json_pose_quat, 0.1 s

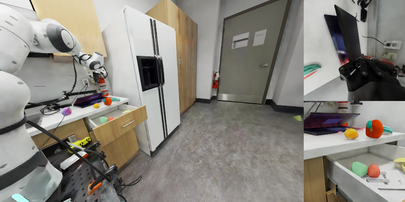R 733 -427 413, 64 14 -75, 76 0 65, 0. Camera -439 -182 449, 71 -63 -30, -69 -71 -13
{"arm": {"position": [0.733, -0.427, 0.413], "rotation": [0.198, 0.642, 0.681, 0.291], "gripper": 0.000}}

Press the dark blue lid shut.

{"arm": {"position": [0.767, -0.436, 0.385], "rotation": [0.199, 0.645, 0.676, 0.294], "gripper": 0.001}}
